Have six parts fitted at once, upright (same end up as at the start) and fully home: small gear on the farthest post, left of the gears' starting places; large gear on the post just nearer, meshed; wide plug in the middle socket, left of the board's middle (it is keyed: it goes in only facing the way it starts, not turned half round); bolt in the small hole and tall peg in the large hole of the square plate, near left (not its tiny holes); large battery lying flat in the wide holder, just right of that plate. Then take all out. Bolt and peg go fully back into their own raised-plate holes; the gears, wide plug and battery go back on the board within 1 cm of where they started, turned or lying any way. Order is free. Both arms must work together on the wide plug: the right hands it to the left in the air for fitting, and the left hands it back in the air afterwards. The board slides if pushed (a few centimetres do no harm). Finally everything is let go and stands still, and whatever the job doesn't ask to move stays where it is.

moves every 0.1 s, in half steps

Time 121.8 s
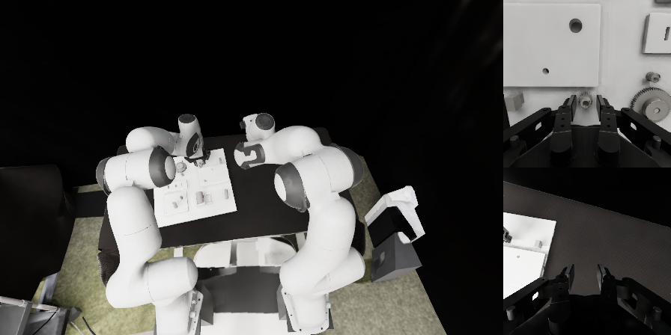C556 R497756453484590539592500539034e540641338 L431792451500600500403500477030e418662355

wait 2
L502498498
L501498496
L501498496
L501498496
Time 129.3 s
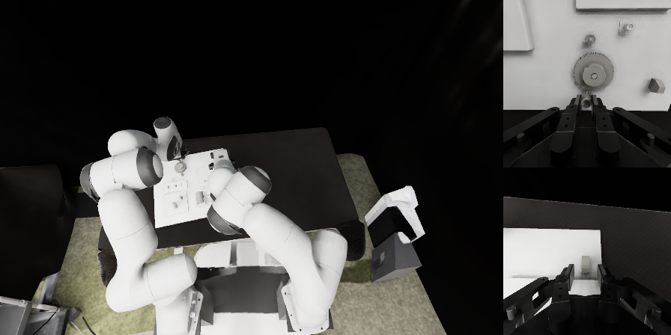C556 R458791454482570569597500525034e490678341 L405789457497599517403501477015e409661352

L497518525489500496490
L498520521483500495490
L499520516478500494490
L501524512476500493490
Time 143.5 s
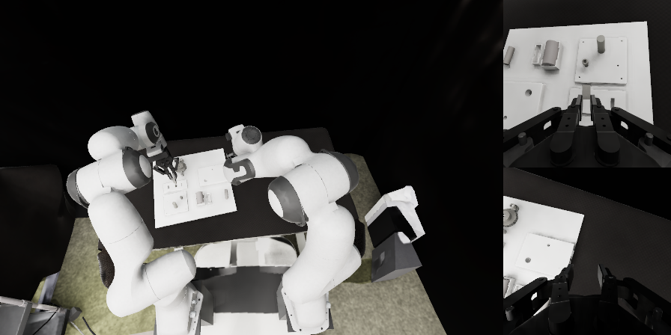C556 R484755439481590540589499545036e536638330 L404781422529586458406517471011e402660349

R582510587496512499500 L486558513503514497490
R564514579496510501500 L492542512502508500490
R538518564496506501500 L492530512
R521518551 L492520512
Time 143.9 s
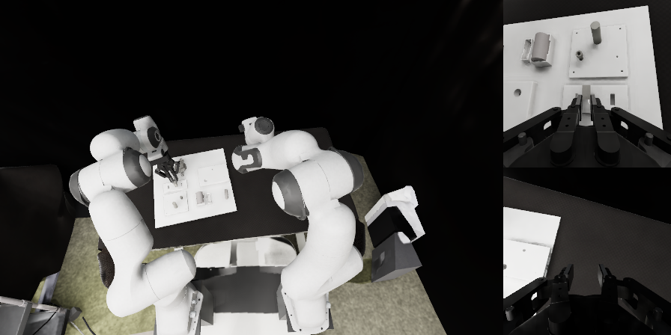C556 R497754447484590540592499540036e539638333 L404787422529586458405519474011e400663351

R504518538 L492514510
R494516530 L492508510
R491514524 L492506510
R490514522 L492506510
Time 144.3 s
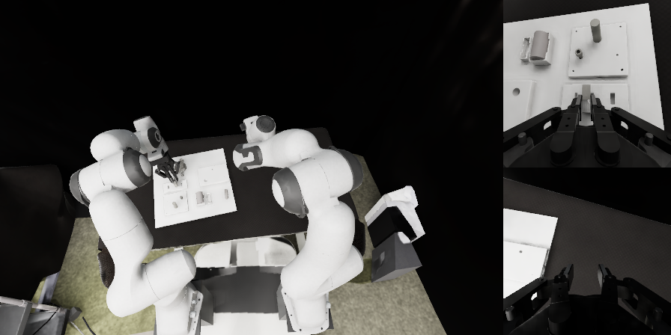C556 R498755449484590540592499540036e539639334 L404788422529586458405519474011e400664352

R492512522 L491506508
R494514522 L493506508
R496512521 L497504505
R497510517 L498502502
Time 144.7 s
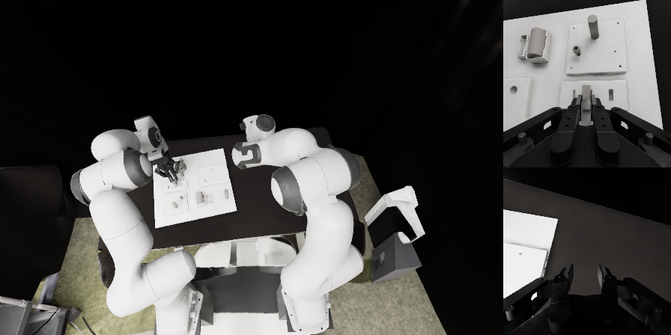C556 R497756451483591539592500540036e538640336 L403789424527586458405518475011e400665352

R498506509
R498502502
hold
R499496496
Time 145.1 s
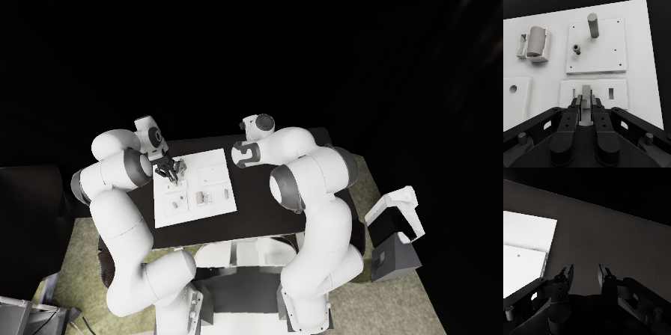C556 R497757452483591539592500540036e537641338 L403789424527587458405518475011e400665353

R501494496
R501496496
R501496496
R501496496
R501496496
R501496496
R501496496
R501496496
R501496496
R503498495
R503500495
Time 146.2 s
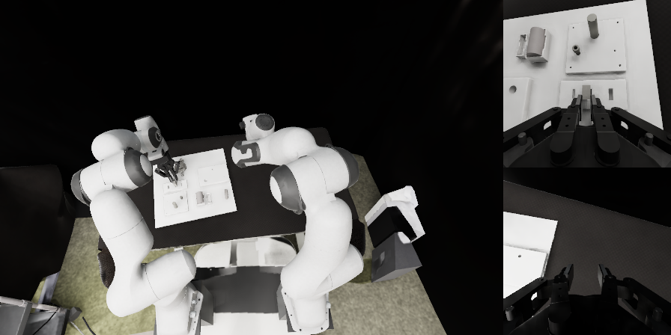C556 R496756452483590539592500540036e538641337 L403789424527586458405518475011e400665353

R503502495
R503502495
R501502496
hold
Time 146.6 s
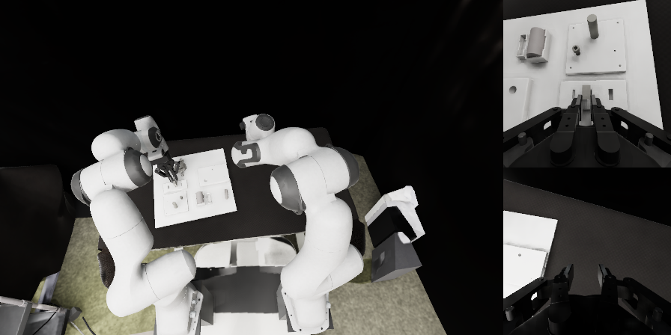C556 R497757452483591539592500540036e538641337 L403789423527586458405518475011e400665353

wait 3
L500504500
L500508500
L500512500
L500514502
L500518502
L501522504
L501524504
L501528506
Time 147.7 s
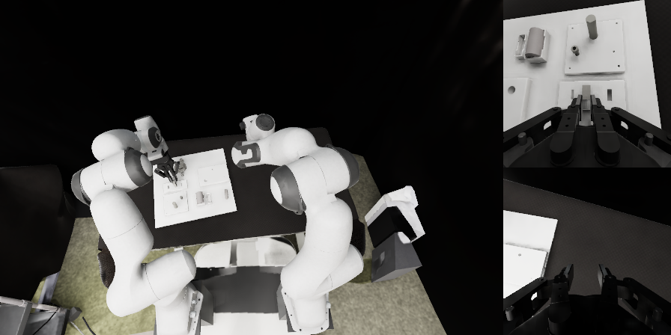C556 R497756452483591539592500540036e538640337 L402789423527586457405517475011e400665353

L500526508
L498524511
L495520513
L493518516
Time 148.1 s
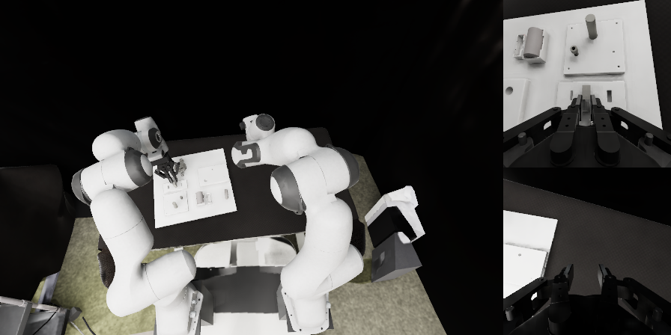C556 R497756452483591539592500540036e538640337 L402790423527586457405517475011e400666353

L494518518
L492518520
L494520518504500501490
L494520518505502505490
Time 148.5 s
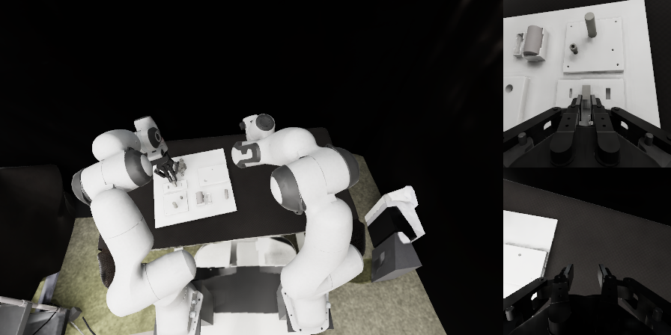C556 R497756452483591539592500540036e538640337 L401790424527586457405517475011e400666353

L495522513506502511490
L497522513510502516490
L498522509513500522490
L500518502514500526490
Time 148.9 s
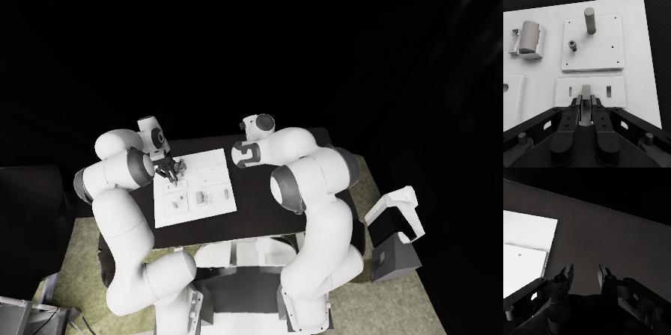C556 R497756452483591539592500540036e538640337 L402791424523588458404514477011e401665353

L500516502518500527490
L500512500518500529490
L500514500517498523490
L502520498514498516490
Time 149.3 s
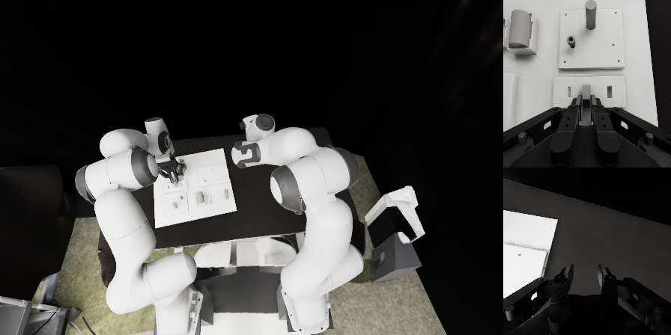C556 R497756452483591539592500540036e538640337 L403792424511592463402503478011e406661352

L500518498510498510490
L500518498507498505490
L498518498505498505490
L498518500505498503490
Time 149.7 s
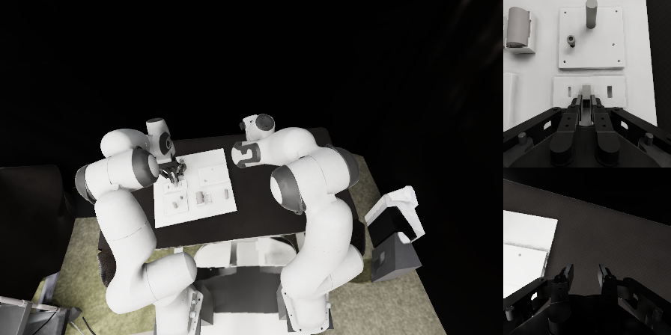C556 R497756452483591539592500540036e538640337 L403792424509593464402501479011e406660351

L498518500505496503490
L498518500505498503490
L498518500
L498518500
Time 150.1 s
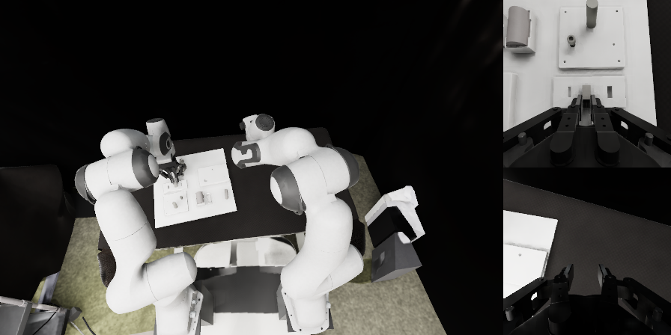C556 R497756452483591539592500540036e538640337 L403792424509593465402501478011e407660351

L498518500
L498518500
L500508500502498502514
L500498500500500500514
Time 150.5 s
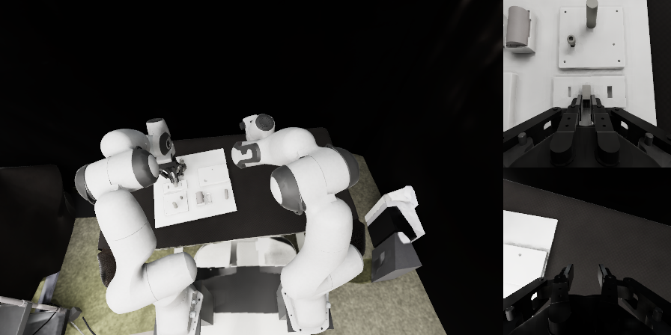C556 R497756452483591539592500540036e538640337 L403792424509593465402501478015e407660351

L500498500500500500514
L500496500500500500506
L500488500
L500480500
